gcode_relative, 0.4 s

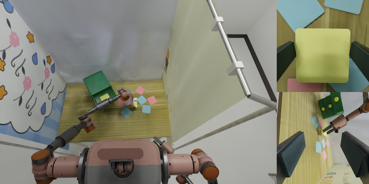R 169 -200 180, 72 63 -28, 43 -8 90, 47. L 523 -43 60, 2 -33 -94, -100 -9 1, 75. Camera -8 -49 1373, 44 -3 -90, -2 -100 2

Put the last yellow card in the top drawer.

T1 G91 G1 X0.0 Y0.0 Z0.0 A0.0 B0.0 C0.0 S47.1
T2 G91 G1 X28.1 Y14.0 Z82.3 A1.4 B0.4 C21.2 S72.1
